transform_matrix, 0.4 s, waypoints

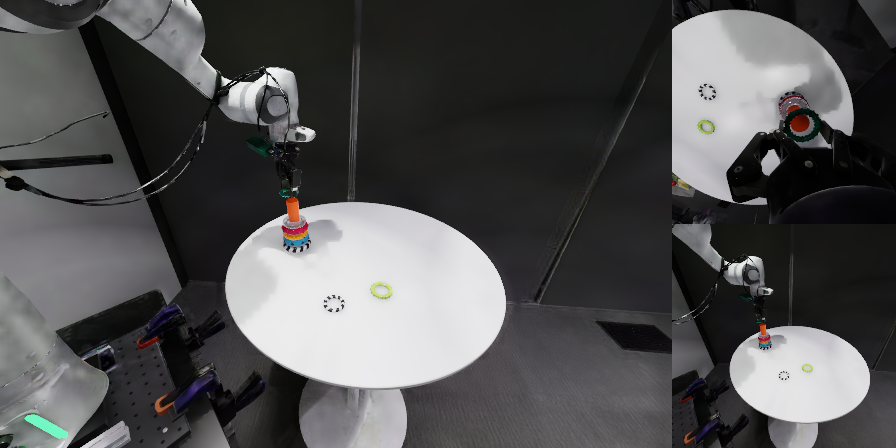R 615 190 226, -1 3 -100, 15 99 3, 64. Camera 198 -488 544, 59 64 -49, 73 -68 0
matrix: -0.988 0.151 -0.013 0.615 0.151 0.988 0.031 0.190 0.018 0.028 -0.999 0.226; gripper: 0.064

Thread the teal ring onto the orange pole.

matrix: -0.985 0.175 -0.003 0.627 0.175 0.985 0.005 0.191 0.004 0.004 -1.000 0.219; gripper: 0.025
